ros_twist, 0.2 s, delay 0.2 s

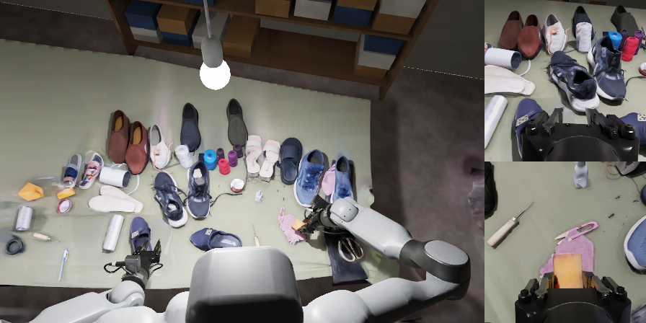R 380 -268 76, 11 37 -92, 79 -60 -15, 41. L 322 299 197, 74 -5 -67, -7 -100 0, 33. Camera 3 -39 1446, 45 0 -89, -5 -100 -2

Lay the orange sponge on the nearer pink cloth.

right_twist: {linear: {x: 0.041, y: 0.047, z: -0.072}, angular: {x: -0.01, y: -0.01, z: -0.01}}
right_gripper: {position: 0.000}
left_twist: {linear: {x: 0.000, y: 0.000, z: 0.000}, angular: {x: 0.00, y: 0.00, z: 0.00}}
left_gripper: {position: 0.034}
